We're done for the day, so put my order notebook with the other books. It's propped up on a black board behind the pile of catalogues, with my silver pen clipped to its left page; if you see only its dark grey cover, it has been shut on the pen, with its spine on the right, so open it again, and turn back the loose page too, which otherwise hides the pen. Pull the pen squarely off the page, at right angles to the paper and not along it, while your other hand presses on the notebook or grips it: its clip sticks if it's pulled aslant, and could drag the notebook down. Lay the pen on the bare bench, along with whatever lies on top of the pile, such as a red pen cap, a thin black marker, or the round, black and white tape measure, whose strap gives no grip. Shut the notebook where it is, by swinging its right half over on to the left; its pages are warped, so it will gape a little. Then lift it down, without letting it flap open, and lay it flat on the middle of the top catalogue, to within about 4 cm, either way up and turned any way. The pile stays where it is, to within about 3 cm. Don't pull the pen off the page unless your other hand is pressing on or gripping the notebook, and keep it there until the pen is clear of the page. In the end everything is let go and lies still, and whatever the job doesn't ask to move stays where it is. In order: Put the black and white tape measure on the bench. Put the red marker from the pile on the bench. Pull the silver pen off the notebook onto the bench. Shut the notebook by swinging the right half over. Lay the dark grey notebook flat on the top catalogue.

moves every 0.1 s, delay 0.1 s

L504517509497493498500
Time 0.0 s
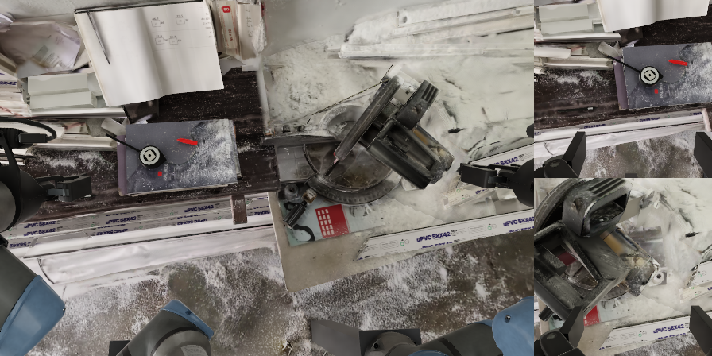C572 R608652303498588547600501502088 L423654294500589546600498503088

L507533519494487497500
L511552529491480495500
L511556532490478494500
L513560533490476494500
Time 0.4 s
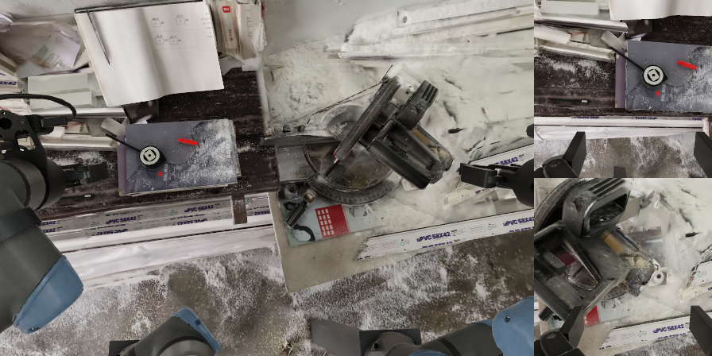C572 R608652303498588547600501502088 L426666301497592539598495520088

L513559533490477494500
L513559533490477494500
L513560534490477494500
L513560533489476494500
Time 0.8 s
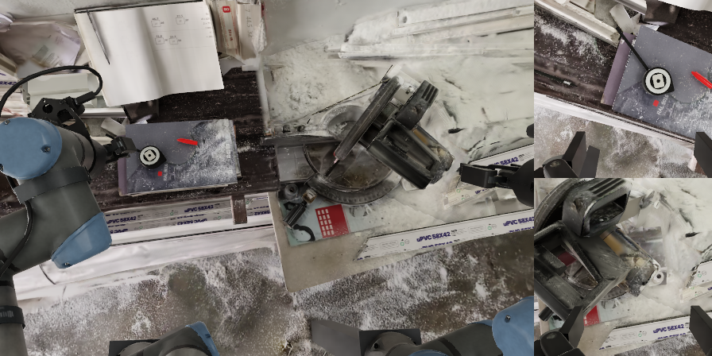C572 R608652303498588547600501502088 L431688313495597525587492549088

L513558534490476494500
L513558534490476494500
L513558534490477494500
L512554531491479495500
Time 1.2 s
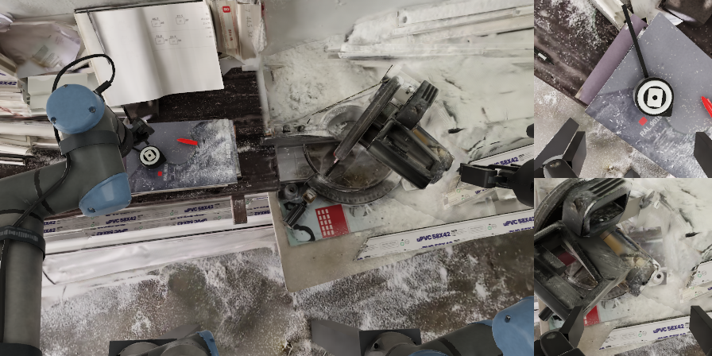C572 R608652303498588547600501502088 L435707324497599513570493571088

L511549529492481495500
L507529518495488497500
L503512508498495499500
hold
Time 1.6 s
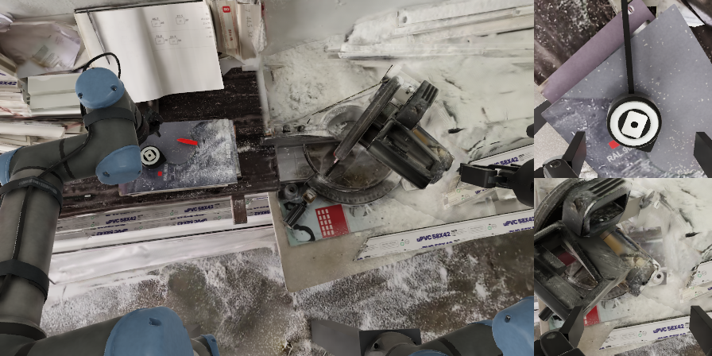C572 R608652303498588547600501502088 L439725334501600502551498586088

hold
hold
hold
L500502500500491500500
L500504500500482500500
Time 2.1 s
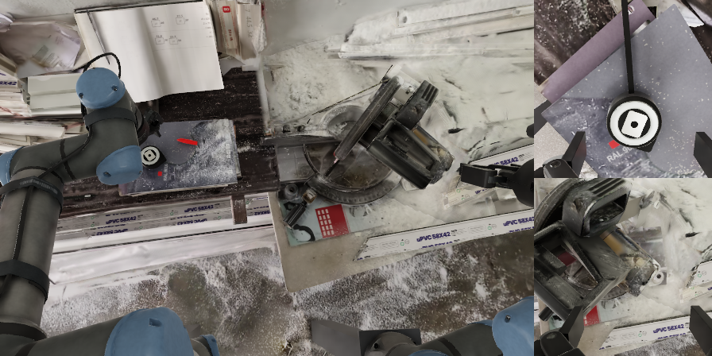C572 R608652303498588547600501502088 L439725334501600502551498586088

L500508499499470499500
L500511499499465499500
L500513498499462499500
L500513498499462500500
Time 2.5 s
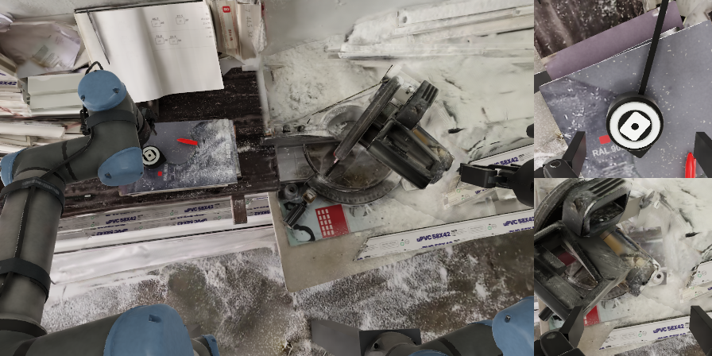C572 R608652303498588547600501502088 L439727334501600502517498599088

L501514498499464499500
L501515499499467499500
L501517499500478499500
L499519500500488500500
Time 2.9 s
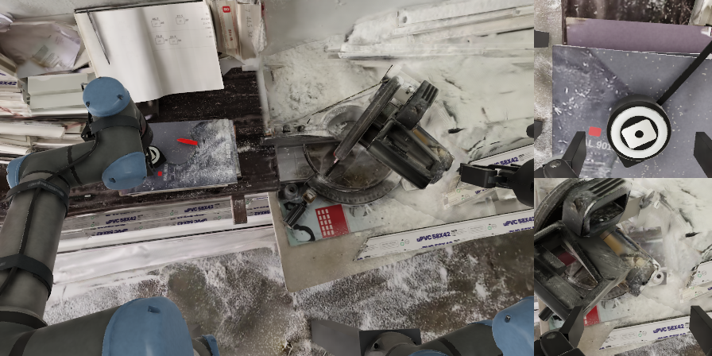C572 R608652303498588547600501502088 L439732333501600501474499596088

L499513500500496500500
L499506500
hold
hold
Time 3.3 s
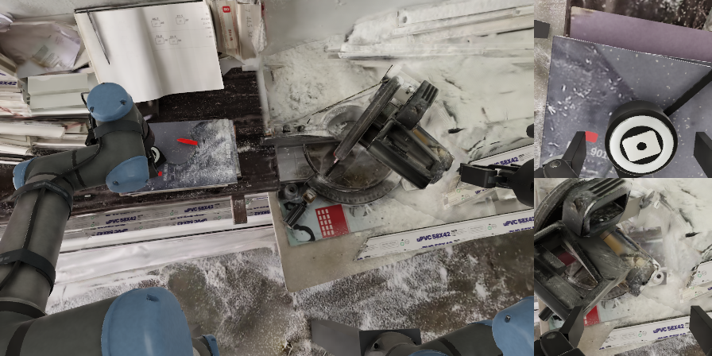C572 R608652303498588547600501502088 L439735333501600501467499594088

L500501500500500500460
L500501500500500500460
L500500500500500500460
L500500499500500500460
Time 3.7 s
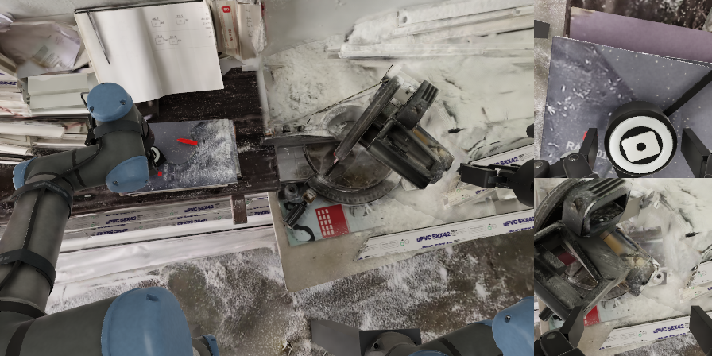C572 R608652303498588547600501502088 L439735333501600502467499594064

L500500499500500500460
L500500500500500500460
L500500500500500500460
hold
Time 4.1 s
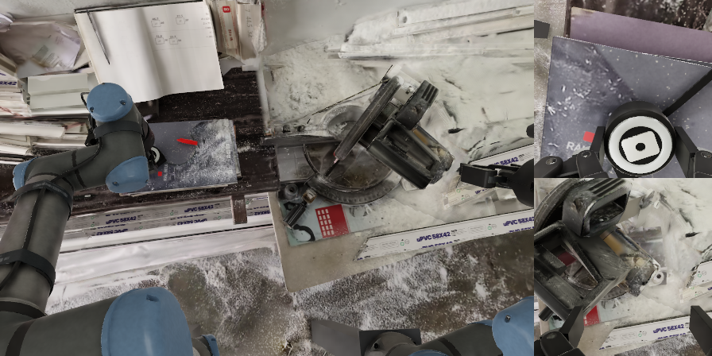C572 R608652303498588547600501502088 L439736333501600502467499594058

L496485499500503500490
L492470498500506500490
L473468497500521501490
L457478494500533501490
L445491492500542501490
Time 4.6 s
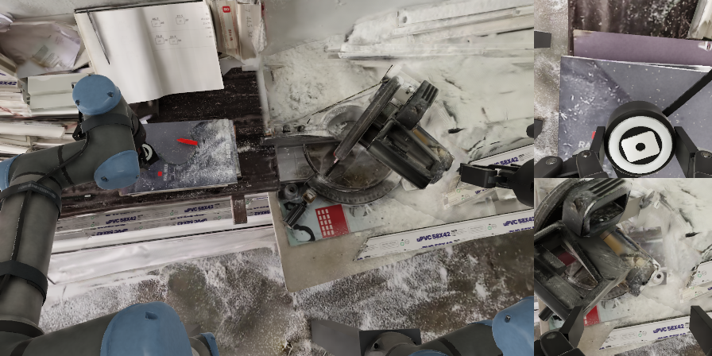C572 R608652303498588547600501502088 L434728332501600501482499598058

L446495492501541500490
L446499492501541500490
L446499491501541500490
L446500491500542501490
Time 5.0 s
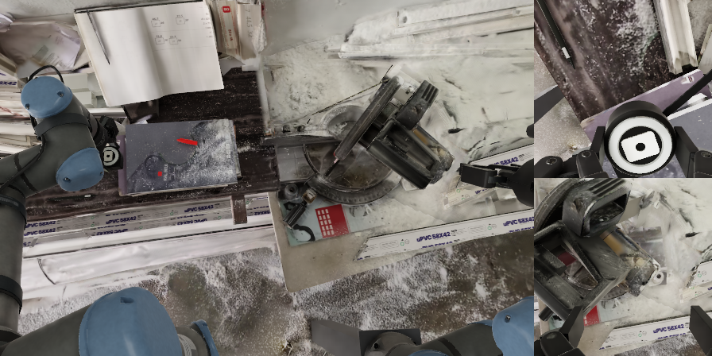C572 R608652303498588547600501502088 L414726328501600501533499594058

L446500492500542501490
L445500492500542501490
L445500491500541500490
L445501491500542500490
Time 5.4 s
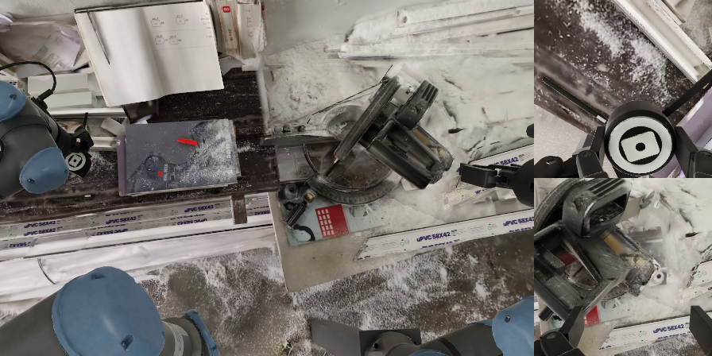C572 R608652303498588547600501502088 L394726324501600500577499564058

L446502491500542500490
L445506492500542501490
L445511491500541501490
L454531493501534501490
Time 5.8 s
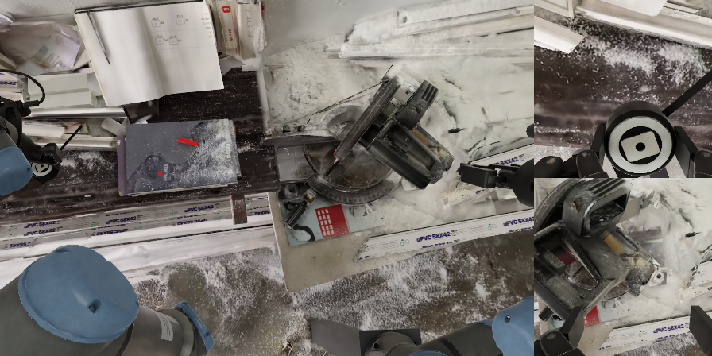C572 R608652303498588547600501502088 L375728321501600500599500517058

L464548494501527500490
L482555498500514500490
L492549499500506500490
L500535500
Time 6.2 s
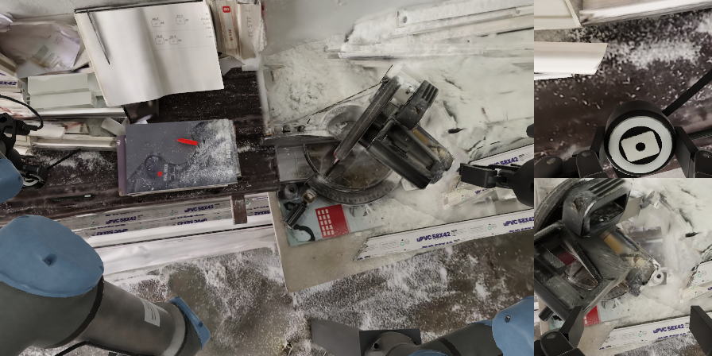C572 R608652303498588547600501502088 L363744318500600500599500487058

L501526500
L499512501
L500505501
L500500501
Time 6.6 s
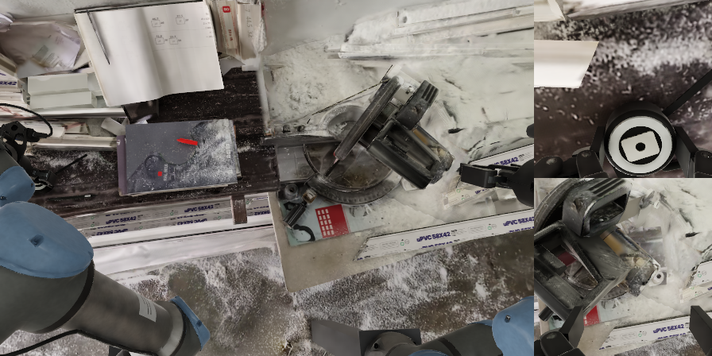C572 R608652303498588547600501502088 L363752318500600500599500487058

hold
L499499501500500500524
L499498501500500500524
L499499501500500500524
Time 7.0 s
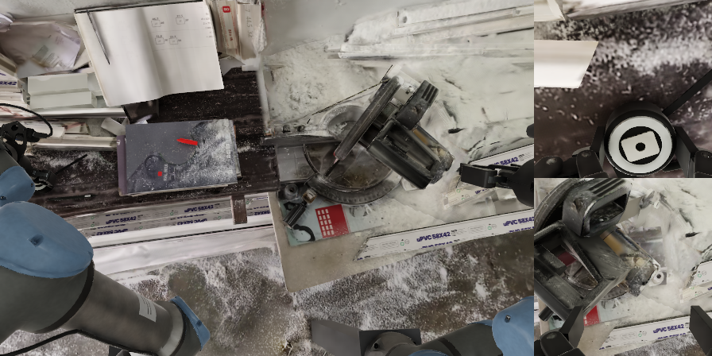C572 R608652303498588547600501502088 L363752318500600500599500487061

L500500500500500500519
L500500500500500500505
hold
hold
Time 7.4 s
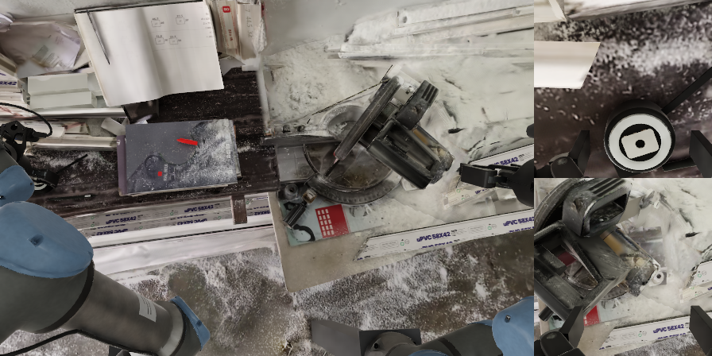C572 R608652303498588547600501502088 L363752318500600500599500487082

L500485500
L500470500
L508449503500497501500
L516440505500493501500
L536446510500484500500
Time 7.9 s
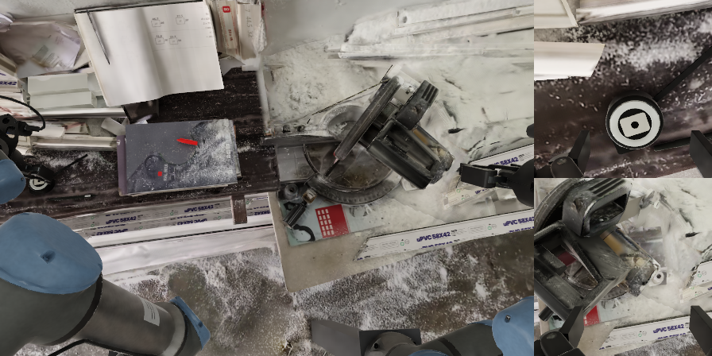C572 R608652303498588547600501502088 L365740319500600500599500489082

L549458513500478500500
L563479517500472500500
L566489518500471500500
L568498518500470499500
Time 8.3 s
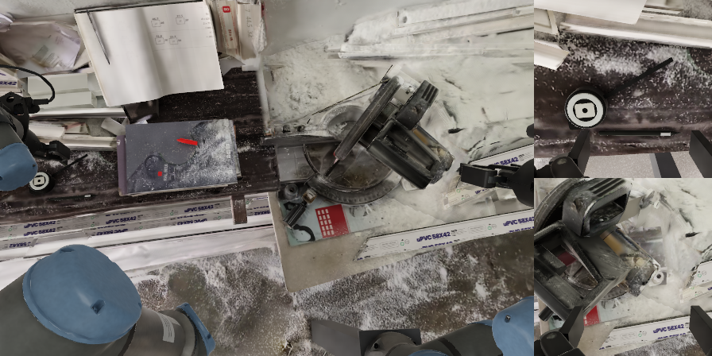C572 R608652303498588547600501502088 L379727323500600500599500512082

L569498518501470499500
L569499518500470500500
L569499518500470500500
L568499518500470500500
